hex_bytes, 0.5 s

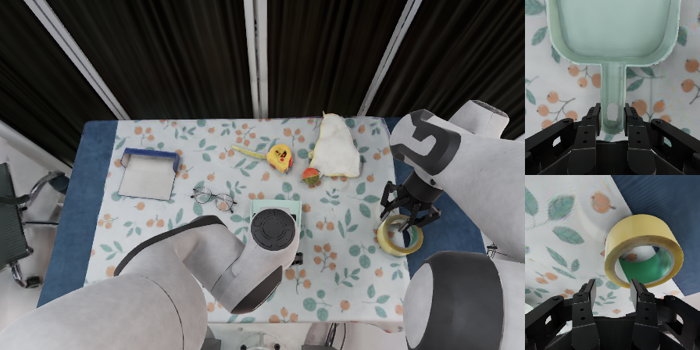R 300 789 201, -30 86 -41, 82 0 -58, 40. L -2 810 102, 0 100 -3, 100 0 -4, 23. Camera 876, -3 92 38, 100 4 0

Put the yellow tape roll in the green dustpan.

8038028028008008008727EF7F98CE8197F17C6FFE
